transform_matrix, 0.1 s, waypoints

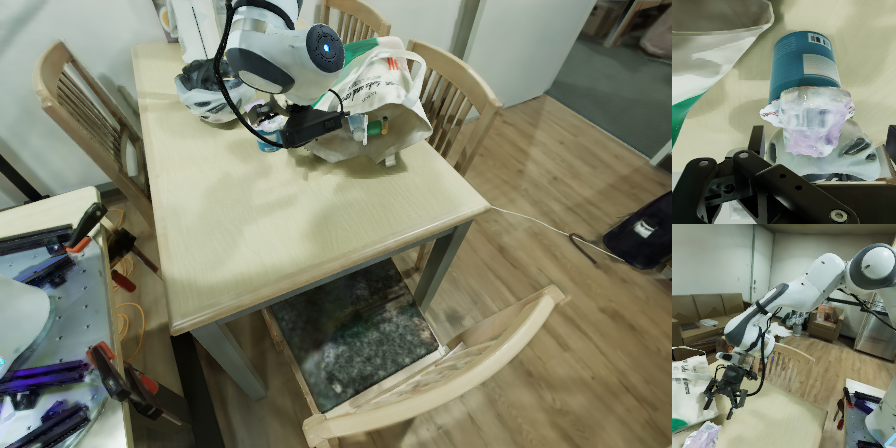R 575 275 131, -7 70 -71, -100 -10 1, 87. Camera 361 -421 590, 31 55 -78, 87 -49 0
matrix: 0.061 -0.995 -0.075 0.575 -0.707 -0.095 0.701 0.275 -0.704 0.010 -0.710 0.131; gripper: 0.087

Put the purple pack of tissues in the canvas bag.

matrix: 0.076 -0.994 -0.078 0.577 -0.702 -0.109 0.703 0.284 -0.708 0.001 -0.706 0.132
